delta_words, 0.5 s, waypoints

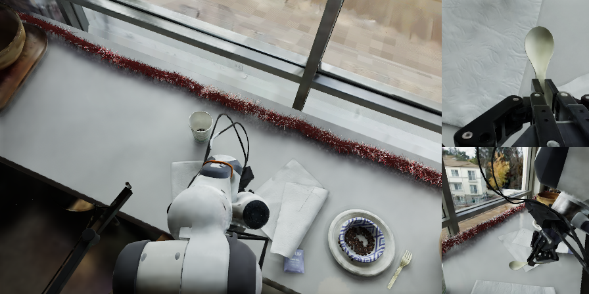R 51 1169 393, -14 90 41, 94 -1 34, 10. Camera 1270, 1 89 45, 100 -1 0

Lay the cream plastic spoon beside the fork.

R right 208 up 13 near 83 tipaway 1 cw 23 close 10
